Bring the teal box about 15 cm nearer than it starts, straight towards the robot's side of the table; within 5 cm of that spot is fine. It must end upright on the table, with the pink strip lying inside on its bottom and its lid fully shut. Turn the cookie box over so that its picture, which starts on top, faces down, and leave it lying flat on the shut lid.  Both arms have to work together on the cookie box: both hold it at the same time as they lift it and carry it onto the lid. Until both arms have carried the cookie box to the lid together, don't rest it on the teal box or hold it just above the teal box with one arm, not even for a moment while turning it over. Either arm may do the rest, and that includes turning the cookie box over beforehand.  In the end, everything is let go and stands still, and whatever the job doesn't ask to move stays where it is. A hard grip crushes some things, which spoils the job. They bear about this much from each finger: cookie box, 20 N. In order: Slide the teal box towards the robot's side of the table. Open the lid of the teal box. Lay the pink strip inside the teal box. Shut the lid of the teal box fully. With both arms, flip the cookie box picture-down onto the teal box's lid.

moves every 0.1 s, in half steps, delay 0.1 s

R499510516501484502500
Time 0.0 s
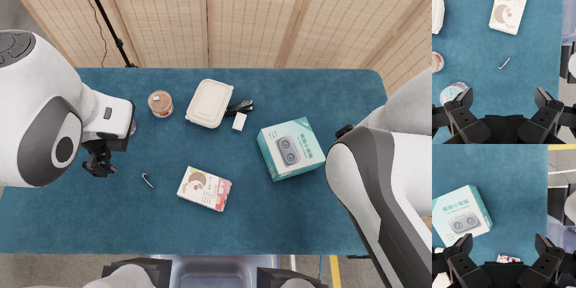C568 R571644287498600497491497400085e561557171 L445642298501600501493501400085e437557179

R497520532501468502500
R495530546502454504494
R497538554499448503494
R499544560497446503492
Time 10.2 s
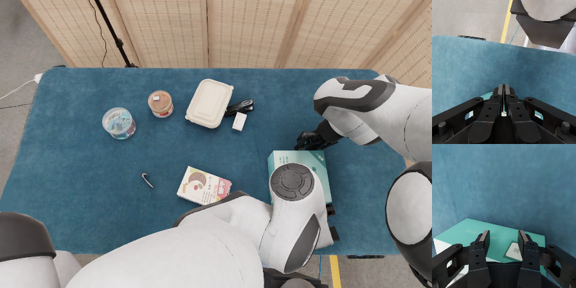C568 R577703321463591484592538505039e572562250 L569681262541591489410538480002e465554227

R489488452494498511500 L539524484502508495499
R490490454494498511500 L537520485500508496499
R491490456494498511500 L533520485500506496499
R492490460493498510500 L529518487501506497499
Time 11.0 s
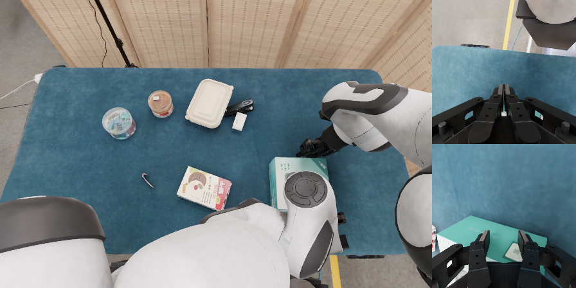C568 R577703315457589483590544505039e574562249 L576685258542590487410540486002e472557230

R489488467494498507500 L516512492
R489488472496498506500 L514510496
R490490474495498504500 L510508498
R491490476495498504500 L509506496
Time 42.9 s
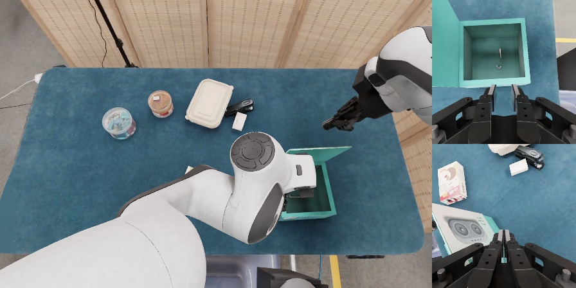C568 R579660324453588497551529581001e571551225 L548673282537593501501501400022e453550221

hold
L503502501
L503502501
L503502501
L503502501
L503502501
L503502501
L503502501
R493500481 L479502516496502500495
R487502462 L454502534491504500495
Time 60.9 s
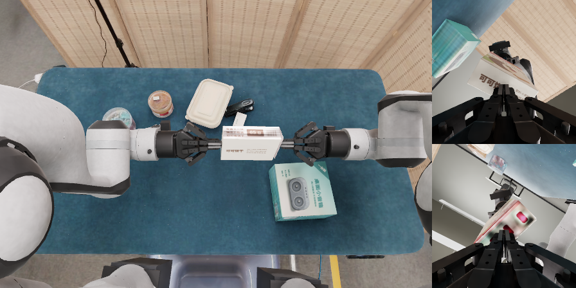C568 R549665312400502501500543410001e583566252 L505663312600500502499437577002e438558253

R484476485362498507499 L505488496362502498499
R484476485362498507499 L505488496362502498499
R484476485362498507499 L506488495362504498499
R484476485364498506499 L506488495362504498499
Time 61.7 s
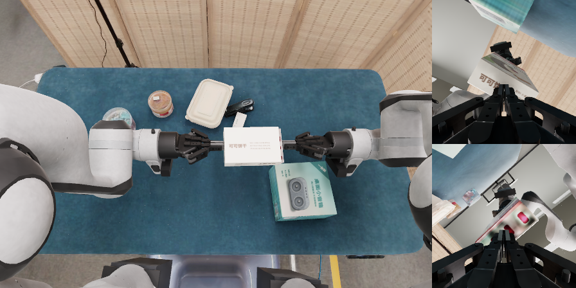C568 R552666312400505499497434425001e582566253 L508664310600502499500547588002e439558253

R576504445492476482499e521498488 L589518469495522531499
R570504447494476483499 L584512476496520530499
R570506447494476483499 L586512480499518531499
R572510447493474481499 L586512482499518531499
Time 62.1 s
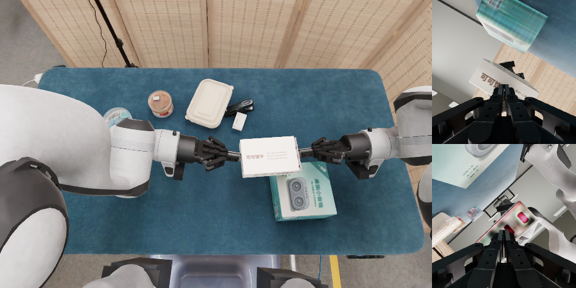C568 R564669307402516491496432427001e584566252 L520669304598515489502550587002e444557250

R567510449494476483499 L582510486501518530499
R570510447494476483499 L586510486501518530499
R574512446496476482499 L589512487501518530499
R568510446497476484499 L584510490500518529499
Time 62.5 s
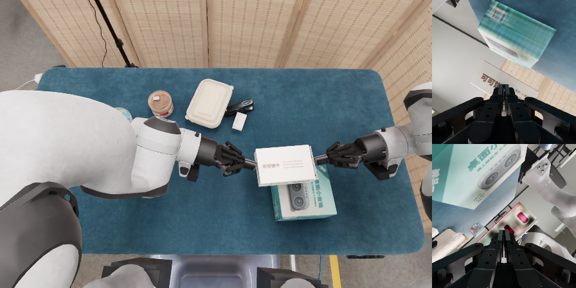C568 R576673302406527481495431428001e587568253 L531673299594528480503550586002e448556248

R570514446499476483499 L585512489501520530499
R571518445498476481499 L588518490502522532499
R559516451499478483499 L576518498502518528499
R546526452498484490499 L565530503502512519499
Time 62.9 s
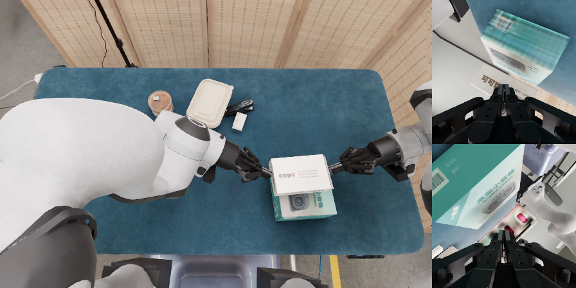C568 R587677297412537471495431428001e588569255 L542676293587541471505550586002e453556247

R533530456499490498499 L550540508501504511499
R520530458499494503499 L539540513501500506499
R510530460 L528540518
R503524463 L523534525
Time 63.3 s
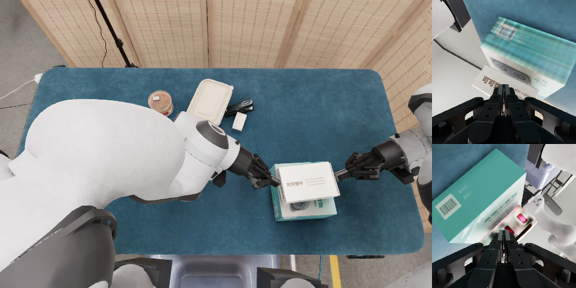C568 R593683294414540467495431428001e590572257 L547682289582546467506551586002e456558250

R500518467 L517528527
R497510470 L516524530
R498506472 L517518532
R497504475 L517516532
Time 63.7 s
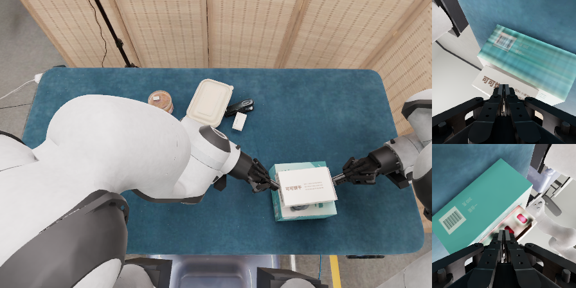C568 R593688292414540467496430428001e591574259 L547687287582546467505552585002e458560253

R497506475 L517516532
R497510475 L517516532
R497510475 L516516530
R498508477 L514514531
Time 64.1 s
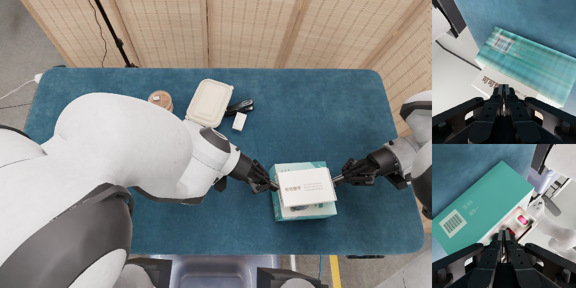C568 R593690291414539466496430428001e591575260 L548689287583546467505552585002e458561255

R498502477 L513512532
R497500479 L512510530
R497498479 L512508530
R497498479 L512508530
R497498479 L512508530
R497498479 L512508530
R497498479 L512508530
R497498479 L512508530
R497498479 L512508530
R497498479 L512508530
R497498479 L512508530
R497498479 L512508530
R505496478 L504508531
R512496479 L496506530
R533486476 L476498533
R553478476 L456488534
R570448476 L438460533
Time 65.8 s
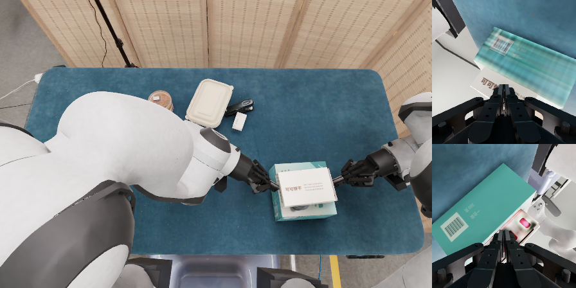C568 R594691291414539466496430428001e591576260 L548689287583545467505552585002e458562255

R583418475 L424432531
R577398475501500502539 L422412523503500503539
R568390475500500500539 L428402516503500505539
R545410474500500500536 L442424509503500505536
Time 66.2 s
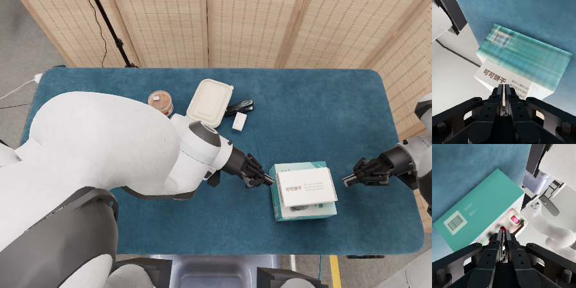C568 R601685291414539467497431428009e594576259 L542683291584544468506551586008e455559251

R530432475500500500527 L455450503501500506527
R520452473497500499518 L463474502501500506519
R515464471496500500508 L466488503499500507510
R515468471 L469492505499500507500
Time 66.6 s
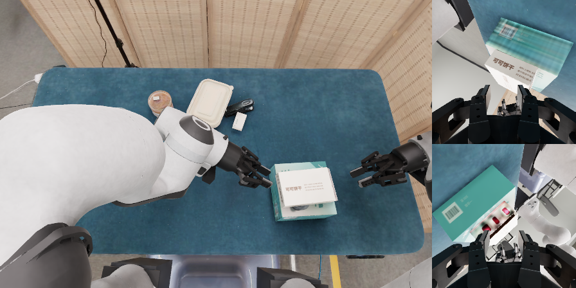C568 R604679291414539467497432427040e594574257 L540676291584545469506550586039e452555244

R515468471 L471492509
R515470475 L476490509
R512476483 L483490506
R505484491 L492494502
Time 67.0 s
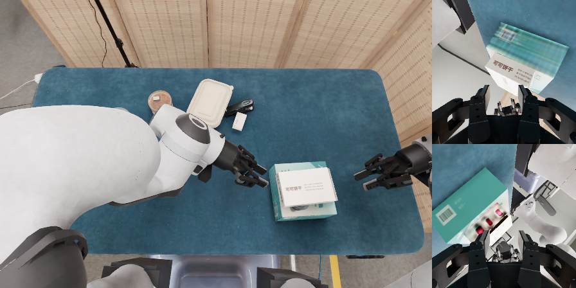C568 R606676289414539466497431428040e594573256 L537675292583547468504550586040e452555243

R497494495
R492502497
R490508498
R493508499 L503504501
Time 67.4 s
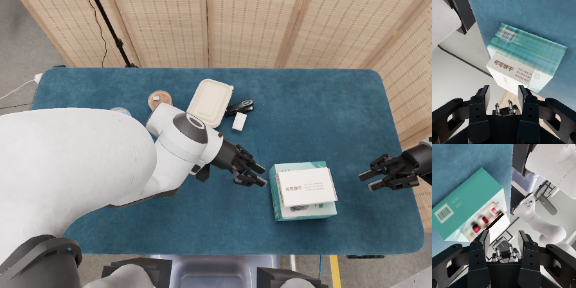C568 R607674288414539467496431428040e594571254 L536675292582547469504550586040e451554241

R494508501 L503502501
R497506503 L503502501
R500506504 L503502501
R502506504 L503502501
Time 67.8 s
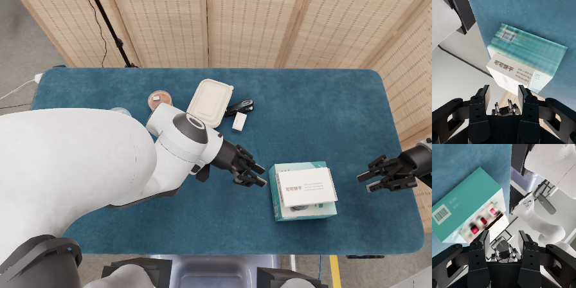C568 R606674287414538466497430429040e594571254 L536675292582547469504550586040e451554241

R502506504 L503502501
R503506503 L503502501
R503506503 L503502501
R503504503 L503502501
R502504504 L503502501
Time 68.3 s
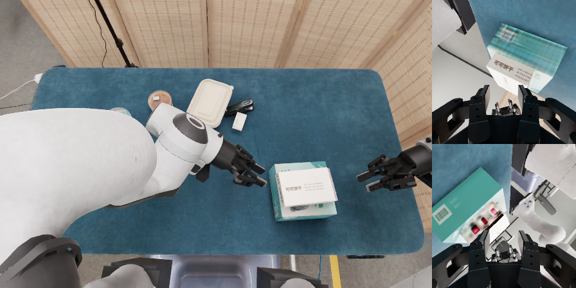C568 R606674287414539466497430428040e594571254 L536675292582547469504550586040e451554241

R501502502 L503502501
L503502501
hold
hold
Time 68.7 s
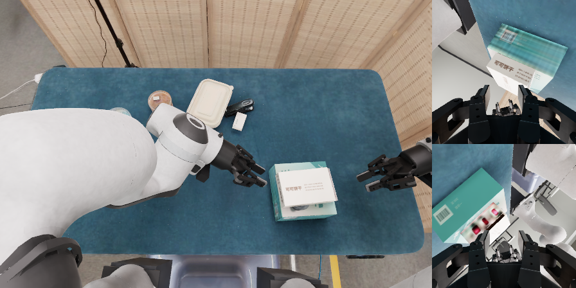C568 R606675288414539466496430428040e594571254 L536675291582547468504551586040e451554241

hold
hold
L502500504
L502500504
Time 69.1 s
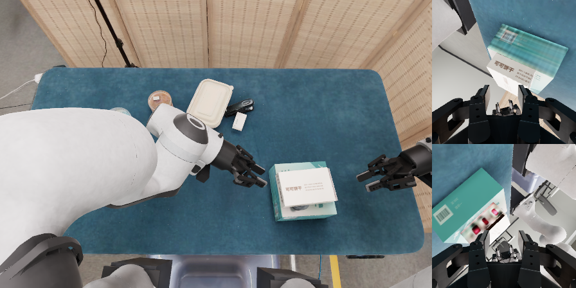C568 R606675288414539466496430428040e594571254 L536675291582547468504551586040e451554242

hold
hold
hold
hold
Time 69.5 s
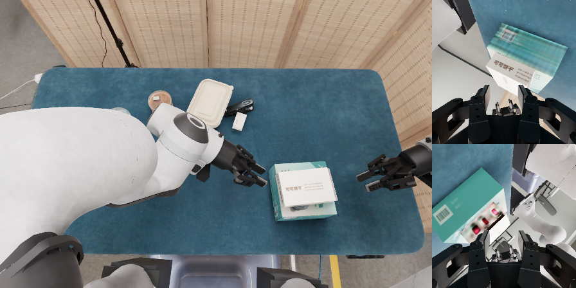C568 R606675288414539466496430428040e594571254 L536675292582547468504551586040e451554242

done
